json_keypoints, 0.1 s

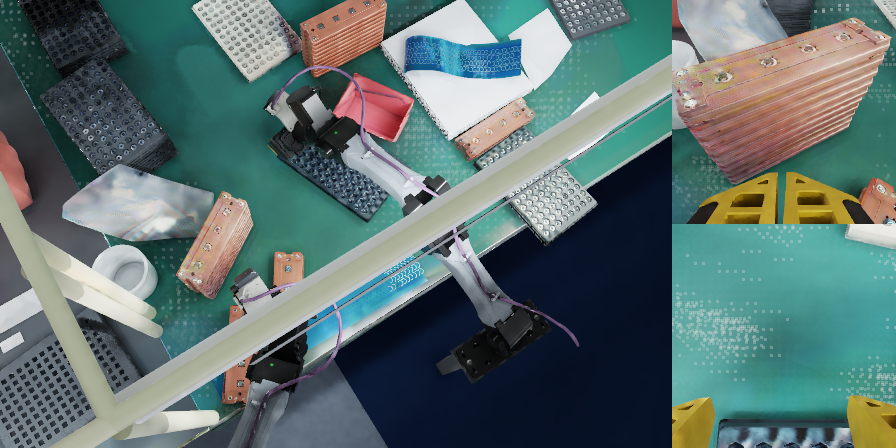R 643 -160 62, 64 25 -73, 36 -93 0, 65. L 354 95 157, 91 8 -42, 9 -100 -1, 0. Camera 58 72 1349, 25 -16 -96, -53 -85 0
{"right": {"points": [566.1, -189.6, 149.7, 627.2, -120.3, 62.1, 658.0, -199.9, 62.1]}, "left": {"points": [245.6, 84.8, 207.2, 355.1, 84.9, 157.1, 353.3, 104.9, 157.4]}}

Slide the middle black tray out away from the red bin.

{"right": {"points": [576.4, -184.6, 116.9, 635.4, -116.9, 26.4, 665.1, -197.9, 26.3]}, "left": {"points": [245.6, 84.8, 207.2, 355.0, 85.0, 157.0, 353.3, 104.9, 157.3]}}
